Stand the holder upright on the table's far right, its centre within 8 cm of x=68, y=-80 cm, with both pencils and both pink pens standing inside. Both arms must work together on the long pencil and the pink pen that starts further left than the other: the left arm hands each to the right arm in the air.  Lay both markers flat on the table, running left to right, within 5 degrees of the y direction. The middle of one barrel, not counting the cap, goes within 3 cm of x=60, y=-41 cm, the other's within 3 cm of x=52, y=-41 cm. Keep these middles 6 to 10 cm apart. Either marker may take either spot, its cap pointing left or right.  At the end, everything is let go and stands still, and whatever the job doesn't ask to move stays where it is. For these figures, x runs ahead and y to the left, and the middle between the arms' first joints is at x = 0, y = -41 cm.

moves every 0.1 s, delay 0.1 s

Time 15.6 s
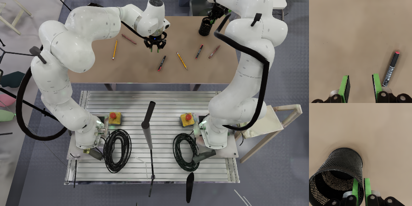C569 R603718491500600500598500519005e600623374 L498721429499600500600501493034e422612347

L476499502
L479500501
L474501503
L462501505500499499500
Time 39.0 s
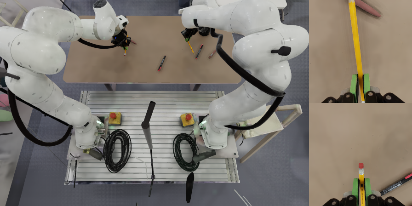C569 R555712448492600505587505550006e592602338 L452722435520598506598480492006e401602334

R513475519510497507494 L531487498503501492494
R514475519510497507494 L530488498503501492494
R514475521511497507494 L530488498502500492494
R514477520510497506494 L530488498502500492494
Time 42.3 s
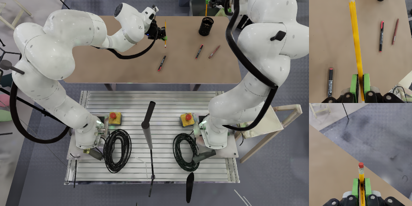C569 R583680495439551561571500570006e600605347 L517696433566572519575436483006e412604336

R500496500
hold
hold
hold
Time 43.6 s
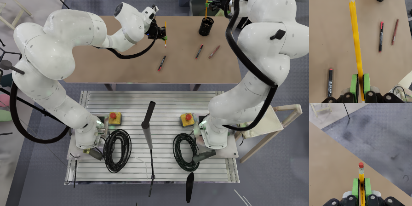C569 R584688493439551561570500571006e600606349 L517696433566572519575436483006e412605336

R504524496
R503520496
R503519496501499500494
R503516498
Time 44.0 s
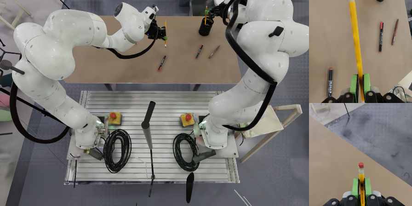C569 R586696491439551560570500571006e601607352 L517696433566572519575436483006e412605336

R503511499
R502509499
R501508499
R501508499
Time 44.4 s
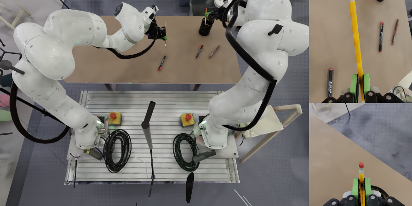C569 R587701490438550560570500572006e602608353 L517696433566572519575436483006e412605336

R501508499
R501508499
R502507500
R501504500
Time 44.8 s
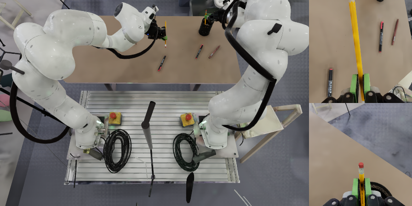C569 R587704490438550560570500572006e602608354 L517696433566572519575436483006e412605336

hold
hold
hold
R500500500501501501534
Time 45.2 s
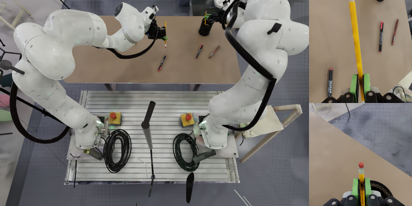C569 R587704490438550560570500572006e602608355 L517696433566572519575436483006e412605336

R500500500500500500534
R500501499500500500532
R501499500500500500524
R504494497500500500515
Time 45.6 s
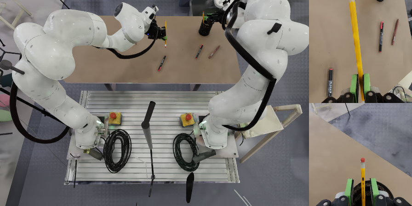C569 R587704490438550561570500572028e602608354 L517696433566572519575436483006e412605336

R507490493500500500507
R508481486498500500500
R506476482496500501500
R493477481491500501500
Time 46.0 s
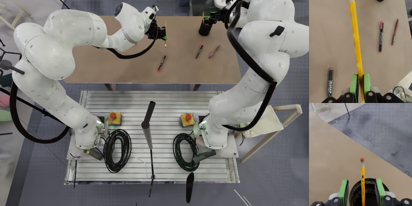C569 R590697485438551560570502571039e602606349 L517696433566572519575436483006e412605336

R482483482487500501500
R471492485483500500500
R468494489483501500500
R478497493488501499500
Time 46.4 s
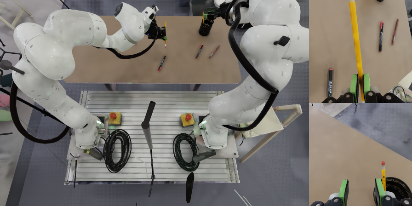C569 R580692479437562548570518569039e600603342 L517696433566572519575436483006e412605336

R478497493488501499500
R474496490485501501500
R476494493488500500500
R477494494488500500500
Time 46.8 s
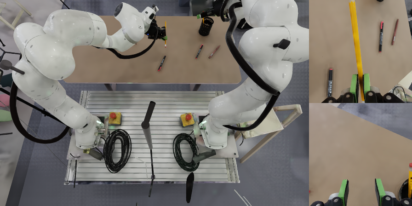C569 R570690475438569538571529565039e598602341 L517696433566572519575436483006e412605336

R475497490484501501500
R476496493487500500500
R476495495489500500500
R474497491485501501500
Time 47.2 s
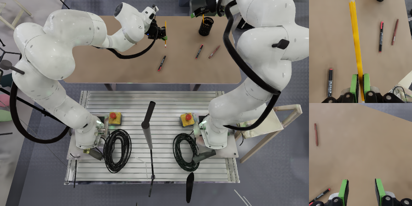C569 R560688472437574525571540558039e597603342 L517696433566572519575436483006e412605336

R477496494488500500500
R475494496488500499500
R474496491485501501500
R476496493488500500500
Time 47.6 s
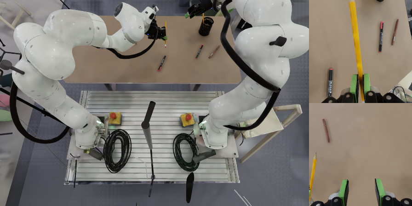C569 R548686467437577508571553546039e595604345 L517696433566572519575436483006e412605336

R476495495488501500500
R474495491485501500500
R476495494488500500500
R476496496488500500500
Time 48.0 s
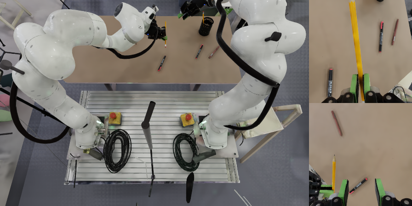C569 R537684463437577495571561536039e593606350 L517696433566572519575436483006e412605336

R474496491485501501500
R476495494488500501500
R476502495491500500500
R477506492491500500500
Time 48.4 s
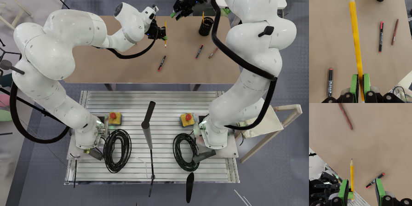C569 R528683460436575483571566525039e591609355 L517696433566572519575436483006e412605336

R478505494493500500500
R484507498497501500500
R489509497
R489510497499500500500
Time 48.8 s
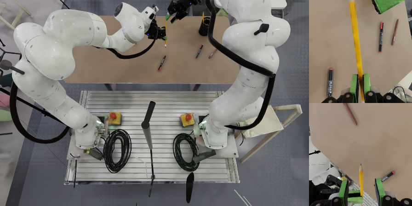C569 R521685457436573477571568520039e589611358 L517696433566572519575436483006e412605336

R489509497
R493506499
R495505500
R495505499
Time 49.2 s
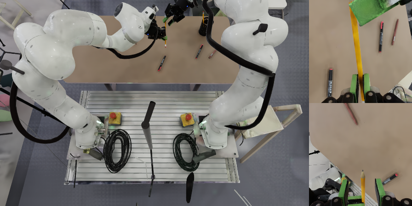C569 R517689456436573476571568519039e588611359 L517696433566572519575436483006e412605336

R495505500
R495506499
R495506499
R497504500
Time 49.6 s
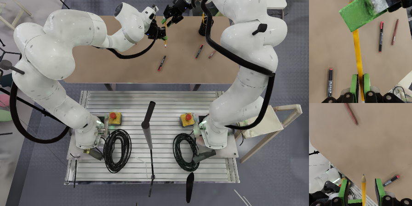C569 R515690455436573476571568519039e588611359 L517696433566572519575436483006e412605336

R499502501
hold
hold
R500500501500500501460
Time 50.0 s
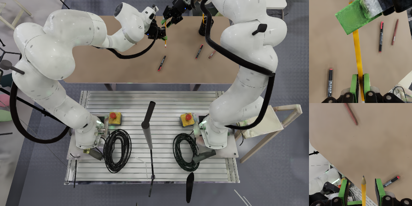C569 R515691455436573476571568519039e588612359 L517696433566572519575436483006e412605336

R500500501500500501460
R500500501499500500463
R500500500499500500472
R500500500500500500481
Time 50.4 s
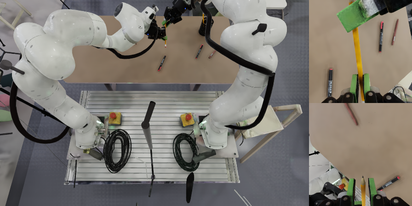C569 R515691455436573476570568519010e588612359 L517696434566572519575436483006e412605336

R500500500500500500490
R499499499500500500494
R499499499500500500494
R499499499500500500494 L500500500500500500528
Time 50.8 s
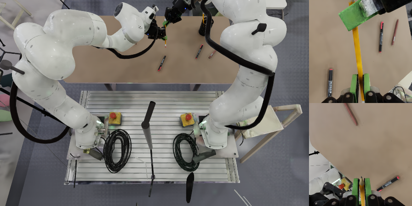C569 R515691455436573476571568519006e588612359 L517696434566572519575436483006e412605336

L500500500500500500528
L500500500500500500527
R502501501 L499499500500500500518
R503502502 L494495499500500500509
